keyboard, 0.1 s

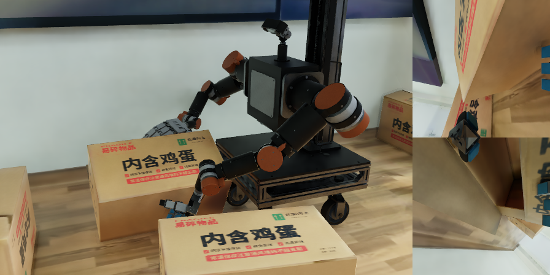R -216 820 2055, -52 86 3, 78 46 43, 137, tips -101 -34 150, -155 -189 134, -134 -218 125, -105 -236 123. L -174 874 1551, -95 -22 21, 1 67 75, 143, tips -104 36 147, -155 202 129, -125 219 128, -95 236 126. Camera 1111, 0 34 94, 100 0 0

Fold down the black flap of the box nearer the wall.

R> d2 r7 s8 q1 z5 index -3 -4 -3 L> r7 s14 k1 e1 l1
